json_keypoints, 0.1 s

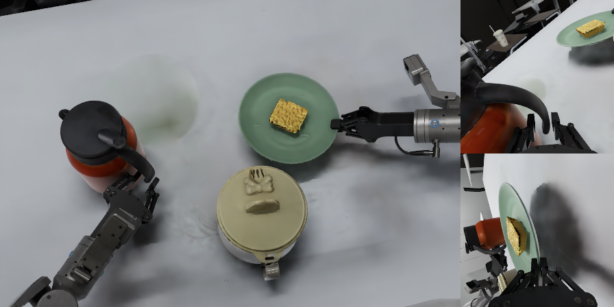R 452 -212 64, 38 82 -43, -18 -39 -90, 3. L 428 141 71, 74 -64 -19, -66 -66 -36, 24. Camera 133 61 870, 36 -8 -93, -23 -97 0
{"right": {"points": [406.3, -310.4, 115.5, 454.0, -207.7, 74.3, 449.8, -216.7, 53.4]}, "left": {"points": [338.7, 218.0, 93.3, 413.5, 126.6, 62.9, 442.4, 155.5, 78.5]}}

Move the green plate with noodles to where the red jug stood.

{"right": {"points": [391.6, -345.0, 113.2, 439.3, -243.4, 69.6, 435.5, -251.3, 51.7]}, "left": {"points": [337.1, 218.3, 91.2, 411.3, 126.5, 60.1, 440.7, 155.8, 75.7]}}
